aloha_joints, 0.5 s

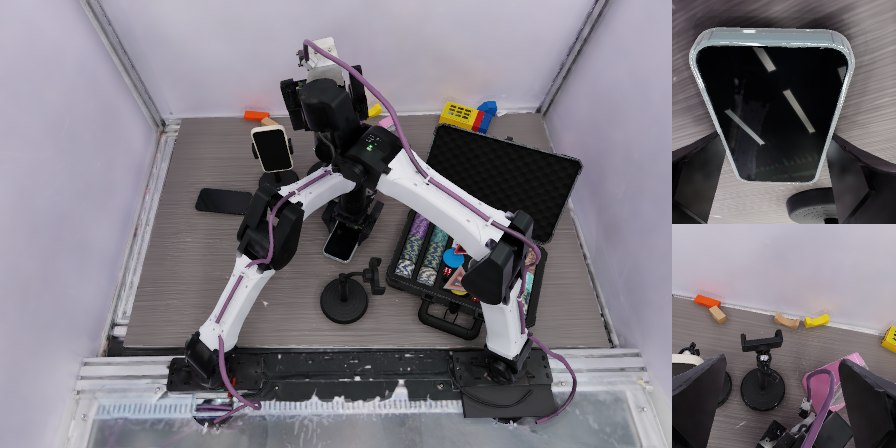R joints 52 114 124 -22 46 2, 427 48 393, 98 10 -16, 12 -99 11, 86. L joints -41 142 120 -67 -2 -15, 339 14 15, 3 2 -100, -43 -90 -3, 75. Camera -175 18 965, 50 2 -87, -1 -100 -3
[-0.709, 2.477, 2.099, -1.176, -0.039, -0.253, 0.87, 0.904, 1.988, 2.157, -0.391, 0.800, 0.043, 1.00]

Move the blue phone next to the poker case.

[-0.717, 2.476, 2.086, -1.171, -0.033, -0.257, 1.00, 0.904, 1.988, 2.157, -0.389, 0.800, 0.043, 1.00]
